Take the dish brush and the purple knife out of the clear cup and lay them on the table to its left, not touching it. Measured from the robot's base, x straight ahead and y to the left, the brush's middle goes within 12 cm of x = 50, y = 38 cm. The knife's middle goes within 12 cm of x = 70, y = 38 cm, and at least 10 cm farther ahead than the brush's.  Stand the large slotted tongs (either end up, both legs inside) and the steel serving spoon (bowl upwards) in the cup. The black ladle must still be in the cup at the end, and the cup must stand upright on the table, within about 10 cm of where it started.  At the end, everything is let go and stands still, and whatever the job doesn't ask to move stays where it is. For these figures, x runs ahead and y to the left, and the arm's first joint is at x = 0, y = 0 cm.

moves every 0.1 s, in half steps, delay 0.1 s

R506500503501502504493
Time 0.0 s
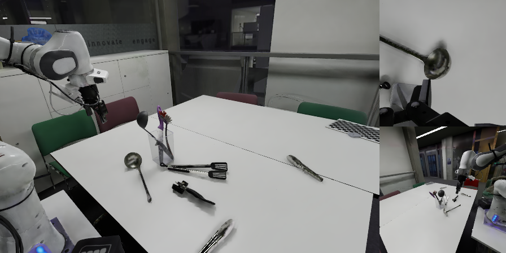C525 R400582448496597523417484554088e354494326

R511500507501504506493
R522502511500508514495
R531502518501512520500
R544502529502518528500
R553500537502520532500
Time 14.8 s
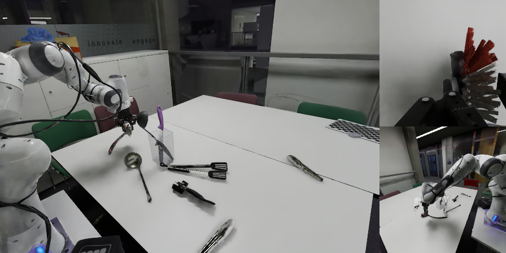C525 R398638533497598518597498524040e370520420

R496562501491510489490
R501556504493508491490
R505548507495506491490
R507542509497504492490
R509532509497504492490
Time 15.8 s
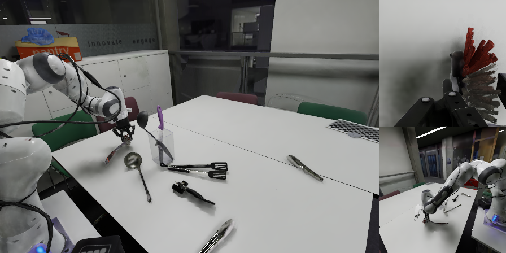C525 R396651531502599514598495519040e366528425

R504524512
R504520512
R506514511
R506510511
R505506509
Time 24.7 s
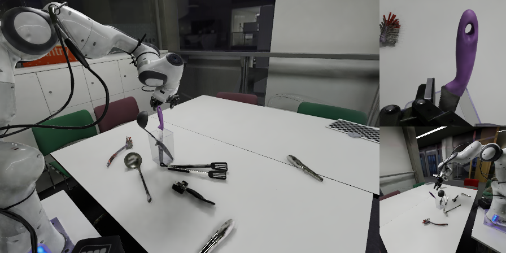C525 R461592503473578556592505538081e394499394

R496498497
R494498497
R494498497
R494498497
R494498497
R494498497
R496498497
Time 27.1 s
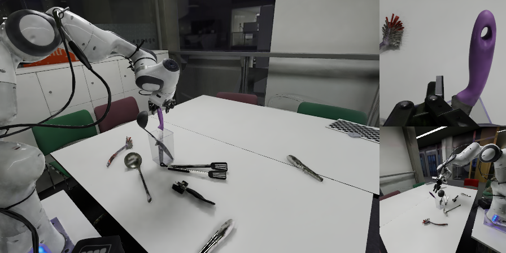C525 R455600507472579555593508537066e393501397

R505536538
R509532537
R509528537503498496500
R509528537503498496500
R509528535503498496500
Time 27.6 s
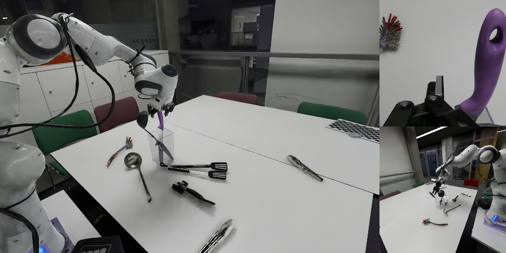C525 R453605510472579555593508536066e393503401

R508526533503498496500
R510526533503498496500
R510526533505496495500
R510524533505496495500
R510520529503498496500
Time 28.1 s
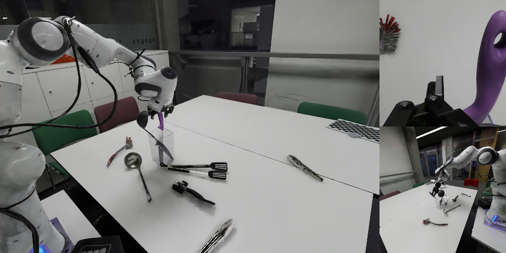C525 R452608512472579555593507536066e393505403

R512516527
R513512523
R513510523
R513510523
R513510521
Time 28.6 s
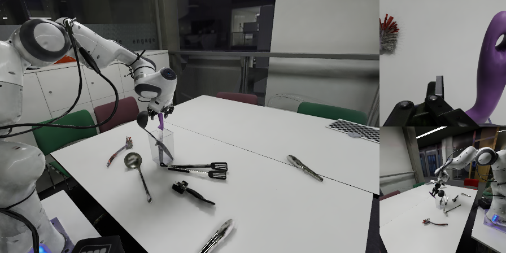C525 R452608513473579555593507536066e393505403

R511512519
R510510513
R507506507
R506500501
R502496500
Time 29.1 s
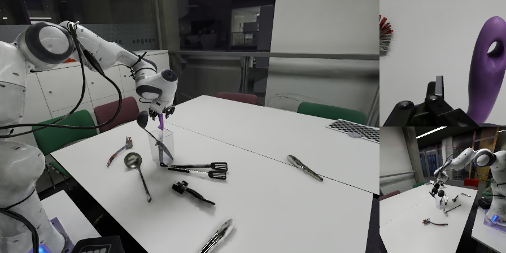C525 R454610515473579556593505537066e394507406

R500494498
R496496499
R494496497
R494498497
R496498497
R496496497
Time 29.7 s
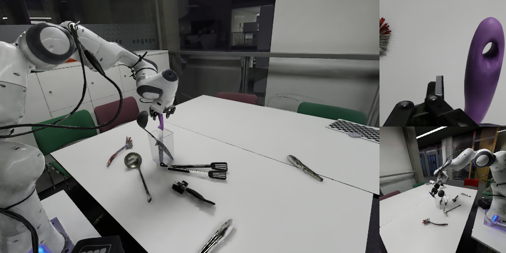C525 R454610516474578556593505537066e394507406

R496496497
R495496495
R496496497
R495498495
R495498495
R495498495
R495500495
R498500496
R498500496
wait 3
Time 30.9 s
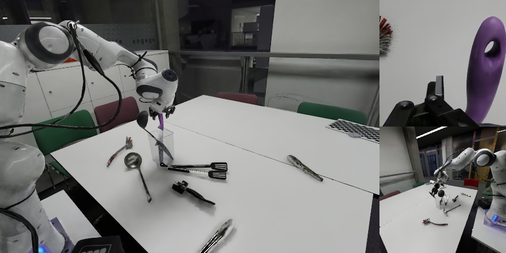C525 R454610515473578556593505537066e394507405

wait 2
R500502500500498500460
R500502500500498500460
R502502500500498500460
R502500502500500500460
R504500501500500500460
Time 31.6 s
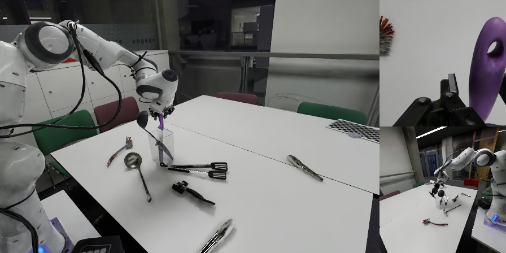C525 R453610515473578556593506538035e394507405

R504500501500500500466
R504500501500500500473
R504500501500500500474
R504500501500500500474
R504502501
R504502501
R502500502
R502502502
R503496506
R501490508
R502478516
R501466522
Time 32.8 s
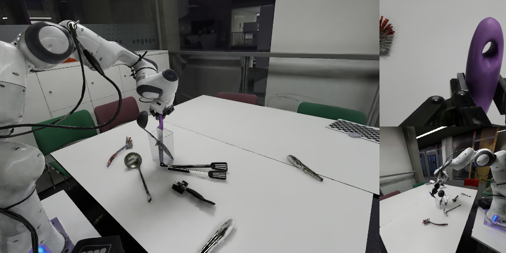C525 R453609515472578556592505538027e394507405

R502454528
R500444532500502500490
R499432536
R497424539
R495418541
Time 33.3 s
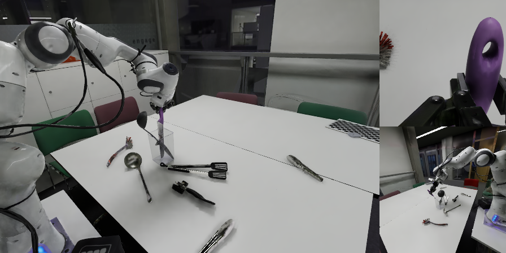C525 R454601521472576558592504539027e394507405

R493416541496502499490
R489420536496498497490
R482426533493494493490
R475434525491490489490
R470438520488486485490
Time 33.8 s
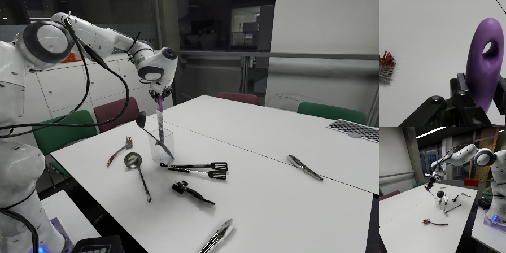C525 R452585528471577557590501543027e393506405

R461444511486480482490
R454448506483476478490
R452456500483474476490
R455466498485476478490
R461474495487480479490
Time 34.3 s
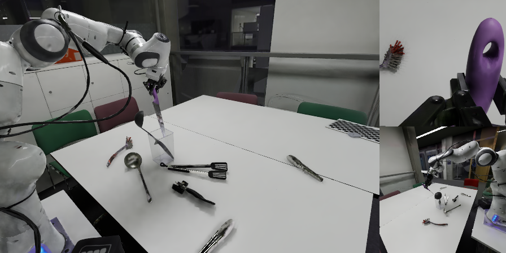C525 R444576530472584547581494559027e391506405

R473482493490486485490
R479488493490486485490
R481490490492486487490
R481492492492484485490
R479492493494484485490
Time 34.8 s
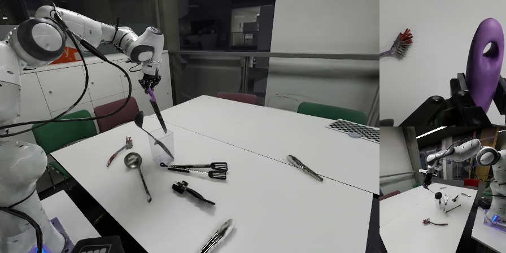C525 R440575529474588540574491567027e389505405

R479490493494484485490
R481490494494486487490
R487490494497490490490
R493490495497494492490
R497490494497498494490
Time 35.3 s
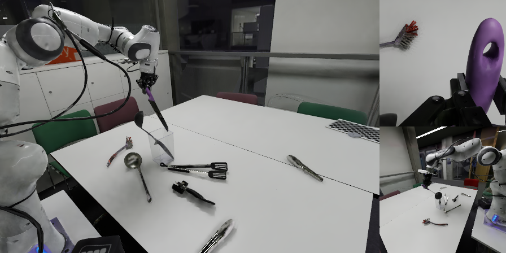C525 R437575529476590536568489572027e388505405

R498490496
R496490497
R494492499
R496494499
hold
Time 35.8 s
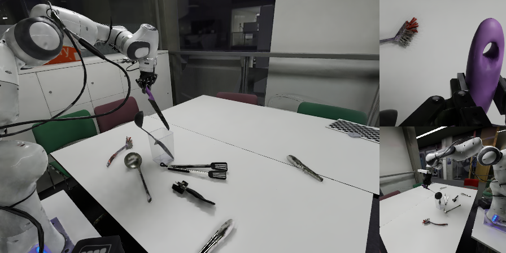C525 R436574528478591535567488573027e387504404

hold
hold
hold
hold
hold
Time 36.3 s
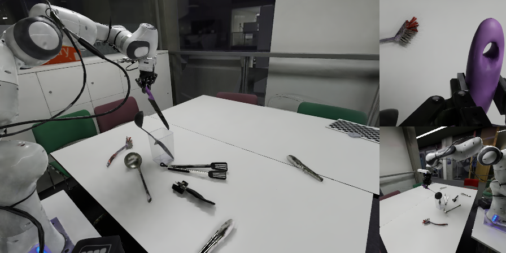C525 R437574528478591535568488573027e387504404

hold
R483508496497486492490
R468516490494472485490
R456528488493458479490
R450536486495450476490
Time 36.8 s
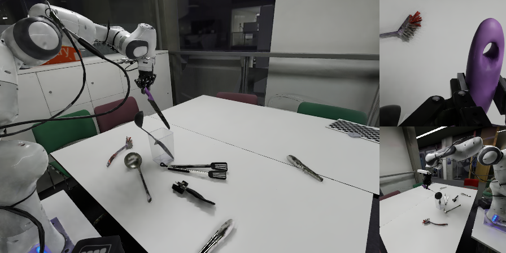C525 R435575527480593531563488577027e386504404

R453548482497448478490
R459556479499446478490
R467560478501446478490
R471564480505444477490
R473566479507444479490
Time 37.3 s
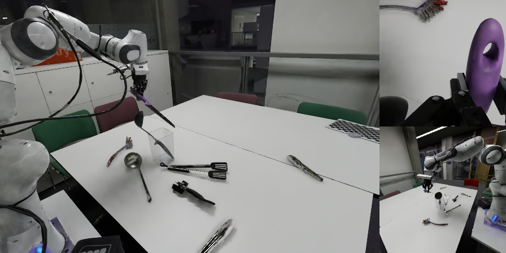C525 R427586524486597521532485593027e382504405

R475568479507444479490
R477570477508442481490
R479570477508442481490
R481572476508442481490
R481572478510442481490
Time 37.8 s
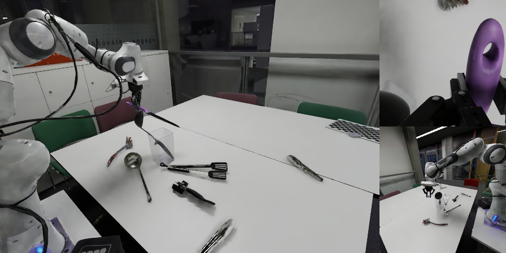C525 R423598521491598518502482598027e380504404

R481570478510442481490
R481570478509442479490
R481570476507442479490
R481568476507442479490
R483570478507442479490
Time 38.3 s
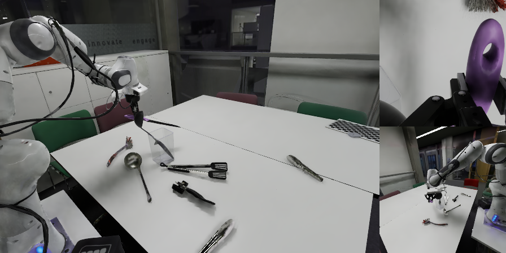C525 R420612517497598518467482593027e379504404

R485570478507442479490
R487572479507442479490
R488574481507442479490
R490578483507442479490
R494580483507442479490
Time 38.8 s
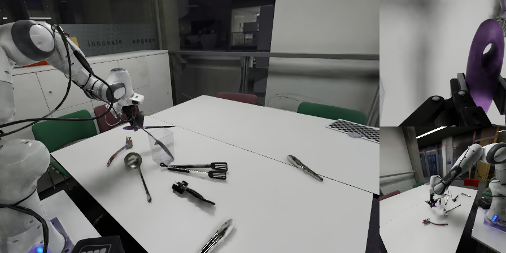C525 R416625513502598520437485576027e378504405

R496580484507444479490
R498580484507444479490
R498580488507448479490
R498584486506452481490
R501600480502460484490
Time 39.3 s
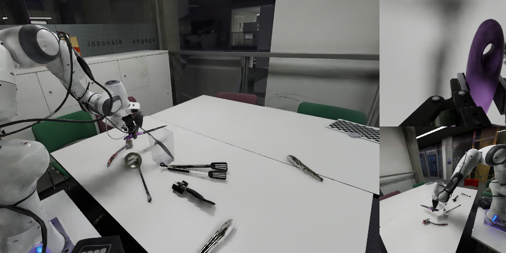C525 R412636512507596527413493549027e378507409

R505612473498468488490
R511604472497478490490
R514584486501484492490
R512556500505486493490
R509538507505486495490
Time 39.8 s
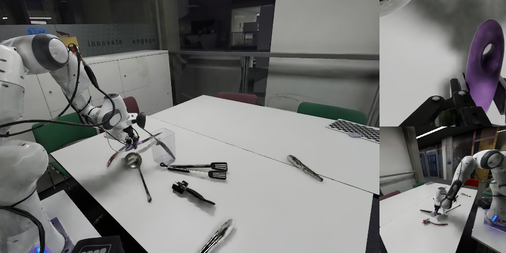C525 R412652507508597525408498538027e380512413

R509524509505488495490
R509520511505490495490
R509520511505492495490
R509522511506494497490
R511524511506494497490
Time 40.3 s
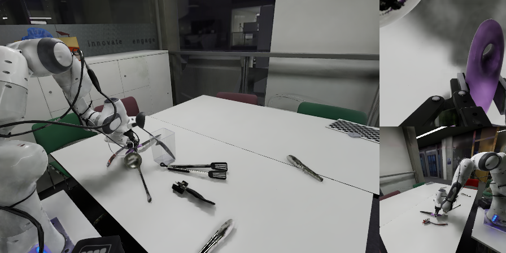C525 R411656507508596526407498535027e381514416

R512526513504494498490
R514526512504494498490
R512520515506494497490
R512514517506494497490
R512512515506494497490
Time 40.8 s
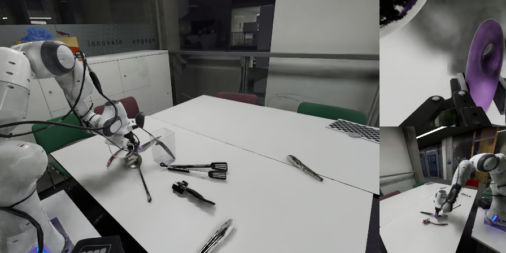C525 R411659506508596526407498536027e381516417

R510510513504494498490
R510510513504494498490
R510510513504494498490
R509508511504496498490
R507506509
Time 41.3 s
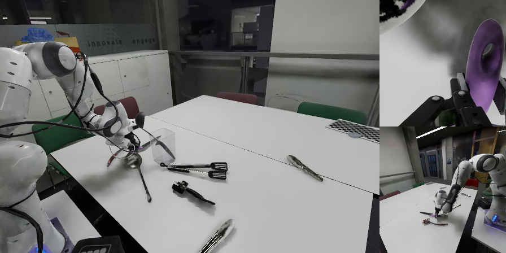C525 R412659507508596527406499534027e382517417

R505504505
hold
hold
hold
R498498498
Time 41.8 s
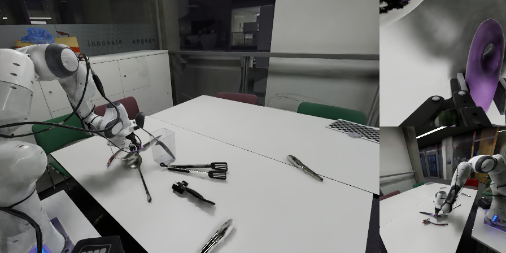C525 R413660508509596528406499533027e383518418

R498498498
R498498498
R498498498
R498498498
R498498498
R498498498
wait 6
R500498498500500500539
R500498498500500500539
R500498498500500500539
R500498498500500500530
R499498496500500500521
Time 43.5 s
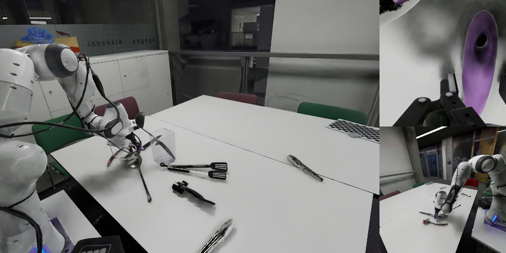C525 R413660509509596528406499533053e382518418

R499498496500500500512
R501500496
R499500496
R499500496
R499500496
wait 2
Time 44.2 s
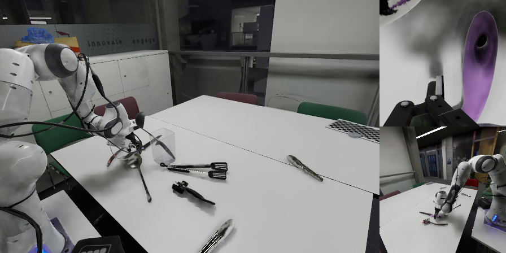C525 R412660508509596528406499533065e382518418

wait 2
R500492498
R499484496
R499468492
R496456486
R494444472498498498500
